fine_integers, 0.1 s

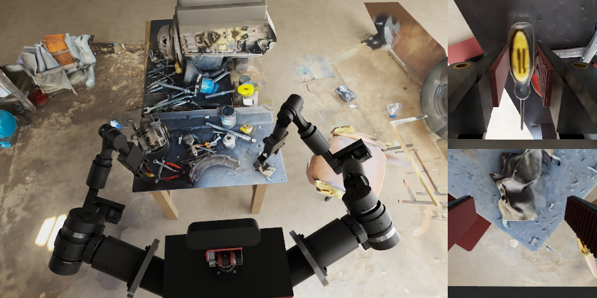R 438 -232 115, 6 4 -100, 61 -79 1, 82. L 423 352 62, -7 -20 -98, 94 -33 0, 24. Camera -162 -6 1271, 50 -1 -87, -7 -100 -2
43783,-23197,11453,-29532,-10106,-1107,8207,42300,35200,6243,24564,17432,-2621,2359

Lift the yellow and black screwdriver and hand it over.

43758,-23586,9693,-29530,-10038,-1089,8420,42299,35203,6237,24580,17422,-2617,0
